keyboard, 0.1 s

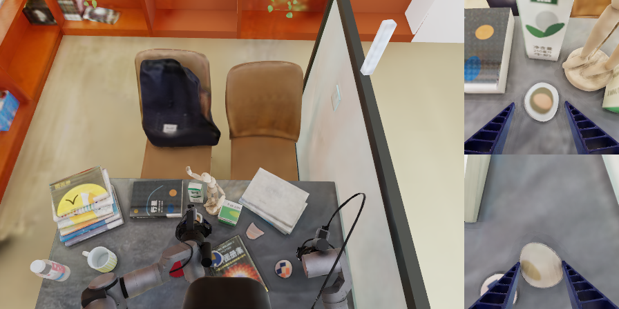R 318 1220 215, 12 95 29, 93 0 -37, 56. L -134 1249 364, -5 69 72, 100 0 7, 70. Camera 1278, 1 88 47, 100 -1 0

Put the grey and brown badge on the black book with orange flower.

R> x12 L> f1 w1
